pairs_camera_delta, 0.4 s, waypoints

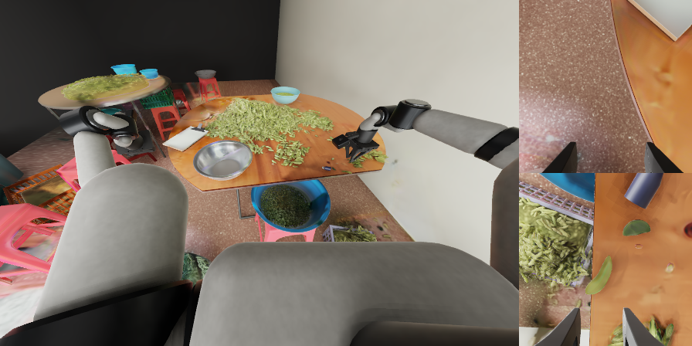R 373 -63 593, 0 69 72, -22 -70 68, 23. L -430 -93 561, -21 10 97, 94 -25 23, 37. Base. Camera 468, 0 -70 -72

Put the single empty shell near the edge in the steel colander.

R: position x=+0 y=+0 z=+0 rotation rx=+0.1 ry=+0.1 rz=+0.1 grip=+1 | L: position x=+0 y=+0 z=+0 rotation rx=+0.1 ry=+0.1 rz=+0.1 grip=+1 | base forward=+20 left=-1 turn_left=+0.0
